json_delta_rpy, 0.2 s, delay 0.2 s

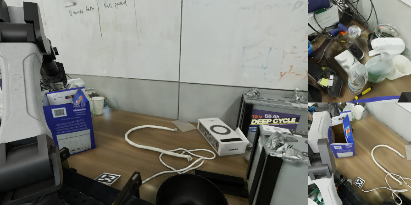R 373 492 248, 52 63 -57, 80 -59 9, 46. Camera -77 -262 419, 84 42 -34, 44 -90 -2

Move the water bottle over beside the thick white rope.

{"arm": {"position": {"x": 0.0, "y": 0.6, "z": 0.6}, "rotation": {"roll": 0.2, "pitch": -0.1, "yaw": -0.1}}}
